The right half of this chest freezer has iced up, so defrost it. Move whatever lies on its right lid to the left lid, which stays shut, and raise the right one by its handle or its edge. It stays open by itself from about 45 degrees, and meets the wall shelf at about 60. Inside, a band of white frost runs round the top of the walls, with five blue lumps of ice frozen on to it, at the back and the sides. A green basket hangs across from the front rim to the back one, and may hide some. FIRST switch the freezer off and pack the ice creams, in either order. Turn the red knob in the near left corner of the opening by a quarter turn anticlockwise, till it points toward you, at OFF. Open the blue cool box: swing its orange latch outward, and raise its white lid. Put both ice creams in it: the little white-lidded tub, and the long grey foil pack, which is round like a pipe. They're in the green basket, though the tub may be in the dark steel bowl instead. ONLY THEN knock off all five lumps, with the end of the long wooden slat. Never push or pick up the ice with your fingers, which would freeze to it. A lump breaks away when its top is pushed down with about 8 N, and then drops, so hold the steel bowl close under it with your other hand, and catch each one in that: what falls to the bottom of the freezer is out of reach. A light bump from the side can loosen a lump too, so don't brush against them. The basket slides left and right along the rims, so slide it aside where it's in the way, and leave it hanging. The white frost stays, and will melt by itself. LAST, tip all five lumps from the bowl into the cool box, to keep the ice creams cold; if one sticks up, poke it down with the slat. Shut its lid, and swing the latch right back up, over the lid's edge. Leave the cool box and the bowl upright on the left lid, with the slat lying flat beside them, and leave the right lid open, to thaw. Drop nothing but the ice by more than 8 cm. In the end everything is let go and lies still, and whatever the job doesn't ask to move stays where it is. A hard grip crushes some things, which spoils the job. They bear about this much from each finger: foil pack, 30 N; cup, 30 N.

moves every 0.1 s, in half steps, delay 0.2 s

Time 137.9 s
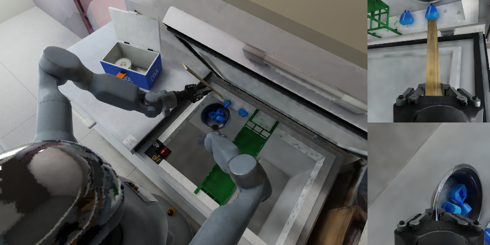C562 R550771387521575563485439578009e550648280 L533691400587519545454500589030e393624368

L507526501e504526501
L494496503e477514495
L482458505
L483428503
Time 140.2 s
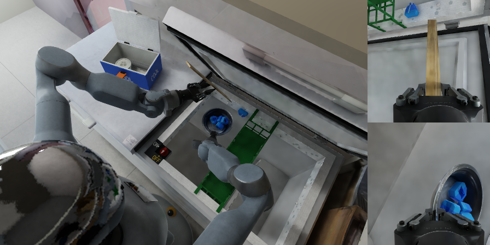C562 R549774379530571563511432572009e554655274 L536681394587519545454500589030e391623368

R503504483512532514500e493510502 L522500480
R501500487513530513500 L522500480
R501504484513532515500 L522500480
R502508480512532517500 L524502481
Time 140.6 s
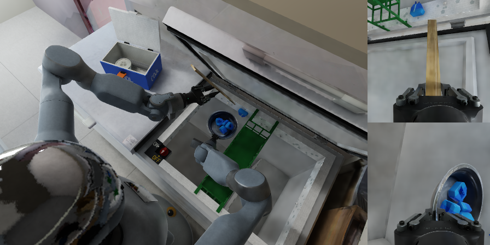C562 R551774375538569561535428560009e554659272 L541681390587519545454500589030e396623369

R504502484512530514500 L525502483
R507496501507520510500e488488521 L525504488
R510494515506512506500e486480526 L522502491e518514504
R517486522506506500500 L514502497e511514503
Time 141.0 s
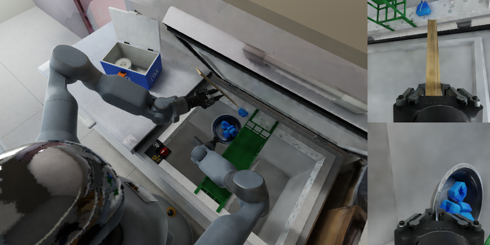C562 R552776371543570557555430546009e553660272 L545681386588519544455500589030e401624370

R516488518 L511502497
R512494514 L511502500
R509494514e486472526 L510500498
R509494514e485468530 L507500501
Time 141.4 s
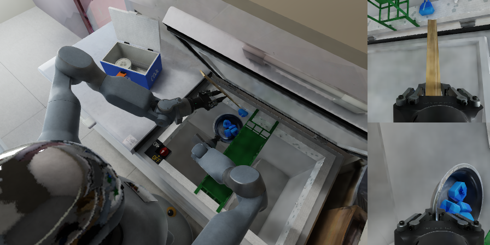C562 R555774374544569557556429543009e551658276 L548682384588519544455500589030e404625370

R510488518 L507500501
R513490515 L508502500
R509496511 L506502500
R504496510
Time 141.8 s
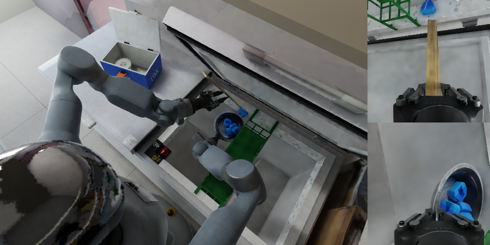C562 R557774376544569557556429543009e549654279 L549682384587519545455500589030e406625370

R500496506e493490510
R499498504e494490509
R500496506
R499498504
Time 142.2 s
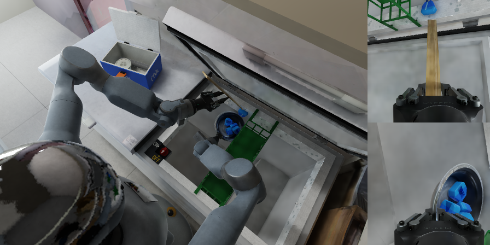C562 R557773377545569557556429543009e548654280 L550682384587519545454500589030e406625371

hold
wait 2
L514518497
L527536492
L523540494
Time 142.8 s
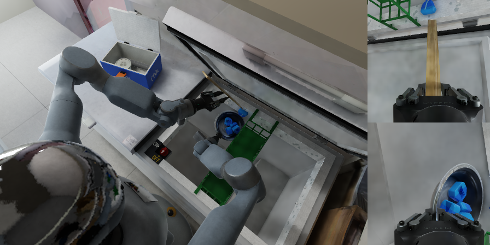C562 R557773377544569557556429543009e548653280 L551683384587518545454500589030e408626371

L514534500
L507528501
L506528500
L504528501e507522498
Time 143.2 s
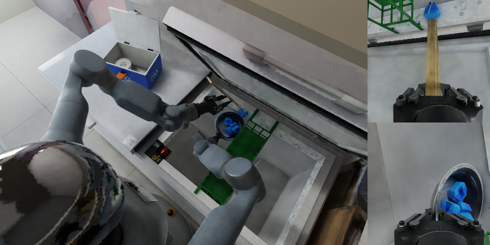C562 R557773377544569557556429543009e548653280 L555689382588518545454501589030e414630371

L506530500e508524500
L494498500
L483460503
L480428503
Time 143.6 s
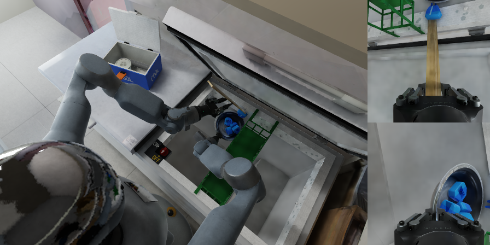C562 R557773377544569557556429543009e548653280 L555694382587519545454500589030e414632371

L482426496
L490456493
L498482493
L500500494
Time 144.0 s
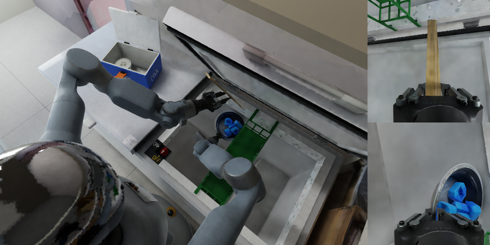C562 R557773377544569557556429543009e548653280 L552681384587518546454500589030e408627371

L500502494
L500502494
hold
hold
hold
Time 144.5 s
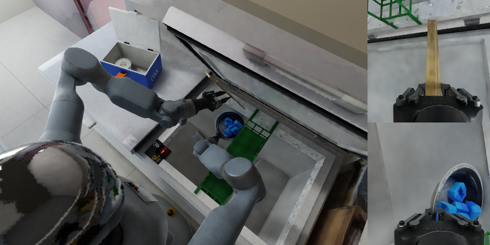C562 R557773377544569557556429543009e548653280 L552681383587519545454500589030e404627370

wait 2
R491502489499496501500 L476494499487510496490
R481506479497494500500 L453490499474520492490
R477510472494492500500 L439486508469518489490
R473514471494492500500 L446484498467518488490
R477508475493492499500e499484507 L450488499464512491490
R477506475494490497500e499478510 L452490504465506494490
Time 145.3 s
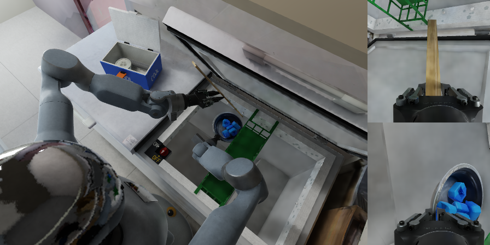C562 R553774374542570558553429547009e549651280 L542680381594521527469523592030e389626367

R477500483494486497500 L459490502463502495490
R478500482493486499500 L463492503462498499490
R480498483492486500500 L468494505463496503490
R480498483492486500500 L470492505463496506490
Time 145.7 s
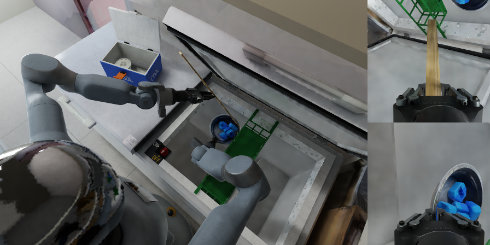C562 R550774370539571558548430554009e549648281 L532680381595526518471549582030e377627362

R483498480491486497500 L473494508463494509490
R483498480491486497500 L475492509466490509490
R481498482493486499500 L475496512468488510490
R481498485493486499500 L475498509466488512490
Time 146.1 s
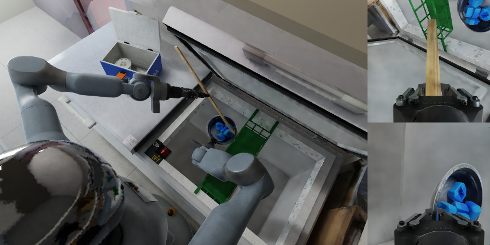C562 R546773367534574558541433562009e550643282 L526681382592537515463567564030e371626359

R480494483492486500500 L478498512468486513490
R478488482490486499500e514480491 L476500516471482513490
R478482482493486499500e517480488 L476500516471480513490
R480482478493488499500 L475502512471478513490
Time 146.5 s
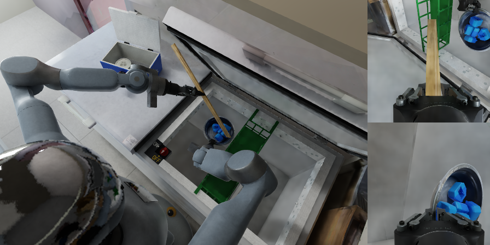C562 R543772365529576558532436569009e551638282 L521682383586549513450576542030e369624357

R480480478493488499500 L476502513473476513490
R481476479493490499500 L476504510475476512490
R484468482494494500500 L479504507475474509490
R490460485e521474481 L479504507475472509490
